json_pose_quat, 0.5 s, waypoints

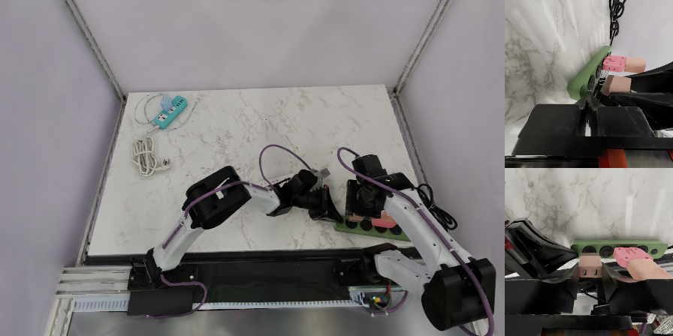R 160 -277 93, 31 -6 -95, -16 -99 1, 42. L 166 -235 42, -4 -90 -43, -19 -41 89, 0. Camera -193 18 956, 52 2 -86, -1 -100 -3
{"right": {"position": [0.160, -0.277, 0.093], "rotation": [0.019, 0.984, -0.076, 0.159], "gripper": 0.042}, "left": {"position": [0.166, -0.235, 0.042], "rotation": [0.534, 0.840, -0.090, 0.033], "gripper": 0.000}}

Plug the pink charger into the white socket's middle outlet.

{"right": {"position": [0.165, -0.276, 0.102], "rotation": [0.016, 0.982, -0.078, 0.171], "gripper": 0.000}, "left": {"position": [0.166, -0.231, 0.039], "rotation": [0.512, 0.854, -0.080, 0.037]}}
